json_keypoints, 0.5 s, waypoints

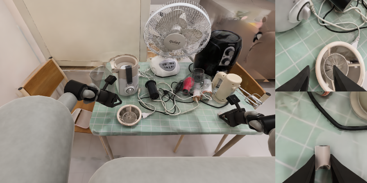R 473 -401 17, 60 23 -77, 36 -93 0, 21. L 514 158 95, 34 -59 -73, -61 -73 31, 35. Base. Camera 63 59 632, 70 0 -72, -1 -100 0
{"right": {"points": [401.0, -428.3, 109.0, 465.2, -381.9, 16.5, 480.0, -420.5, 16.6]}, "left": {"points": [472.6, 229.3, 182.0, 496.7, 138.0, 103.1, 530.5, 178.4, 86.0]}, "base": [0.0, 0.0, 0.000]}

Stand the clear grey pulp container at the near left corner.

{"right": {"points": [401.2, -367.4, 202.2, 460.7, -320.8, 108.5, 471.2, -337.8, 108.8]}, "left": {"points": [487.9, 234.3, 326.1, 514.0, 149.6, 240.5, 548.9, 191.7, 228.0]}}
